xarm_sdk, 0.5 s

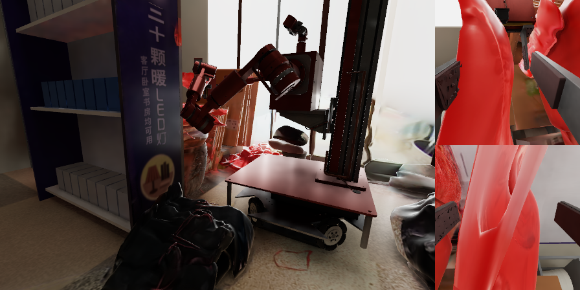R 646 -55 702, 35 94 0, 1 0 100, 94. L 543 23 719, 54 -83 -14, -7 12 -99, 56. Camera -194 1065 626, 49 -84 -22, -86 -51 1
right.set_servo_cartesian([645.8, -54.9, 702.0, 90.0, -0.4, 159.5])
right.set_gripper_position(849)
left.set_servo_cartesian([542.5, 23.2, 718.6, -97.9, 0.0, -147.3])
left.set_gripper_position(507)

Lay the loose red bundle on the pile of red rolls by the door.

right.set_servo_cartesian([646.6, -52.8, 703.3, 90.0, -0.4, 159.5])
right.set_gripper_position(163)
left.set_servo_cartesian([542.7, 22.8, 717.1, -98.0, 0.0, -147.3])
left.set_gripper_position(150)
